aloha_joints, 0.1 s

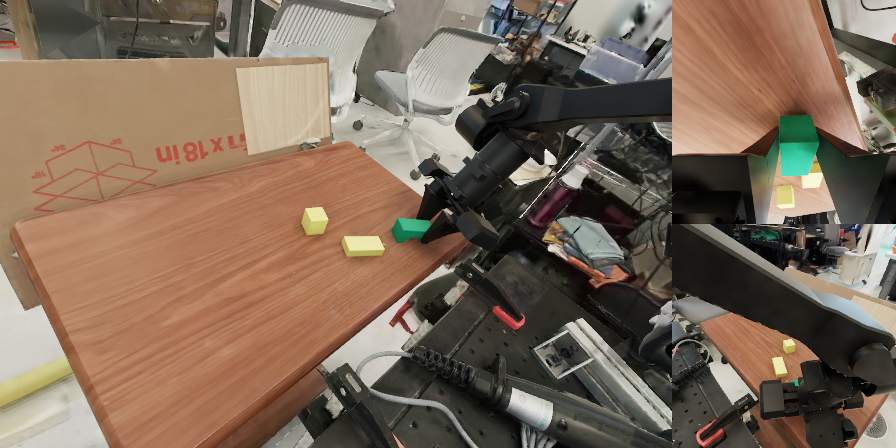R joints -28 154 123 -60 -21 93, 465 -173 19, 15 33 -93, -86 50 4, 25. Camera 313 308 367, 43 -64 -64, -64 -71 28
[-0.484, 2.681, 2.144, -1.054, -0.365, 1.617, 0.29]

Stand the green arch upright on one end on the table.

[-0.483, 2.672, 2.149, -1.069, -0.365, 1.617, 0.00]
